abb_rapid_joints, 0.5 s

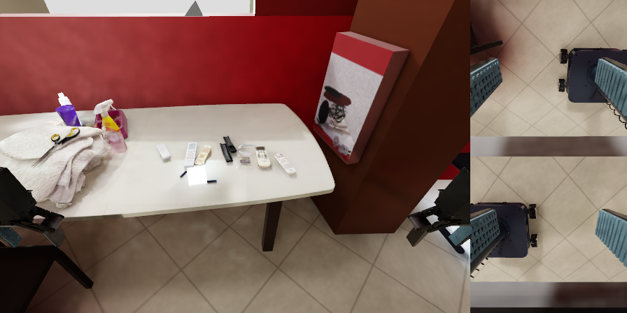R joints 18 6 -111 99 106 28, 369 -432 268, -1 1 -100, 0 -100 -1, 84. L joints -21 6 -112 79 -109 150, 366 432 272, -1 -1 -100, 1 -100 1, 84. Torso joints 270. Base. Camera 108 1 730, 77 0 -64, 0 -100 0
T_ROB_R: MoveAbsJ [17.8,5.9,-111.4,98.9,106.0,28.5], vmax, fine, tool0;
T_ROB_R: g_MoveTo 84.4;
T_ROB_L: MoveAbsJ [-21.4,5.6,-111.6,79.2,-109.0,150.2], vmax, fine, tool0;
T_ROB_L: g_MoveTo 84.4;
Set_torso [270.0];
Set_base [0.0,0.0,0.0];

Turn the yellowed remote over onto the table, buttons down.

Set_base [25.3,-1.7,0.0];
